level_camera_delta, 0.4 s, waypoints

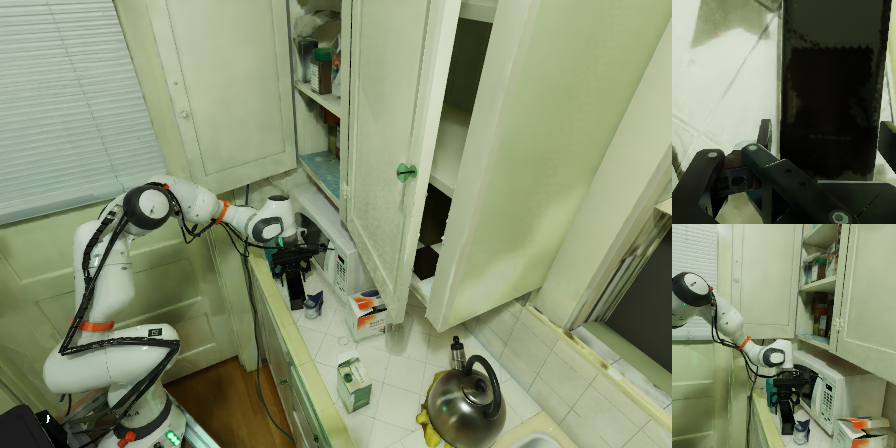R -153 983 969, 10 98 -17, -97 6 -23, 78. Camera 1006, 0 59 81, 100 -1 0

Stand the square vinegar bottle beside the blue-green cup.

R499498499500501500439
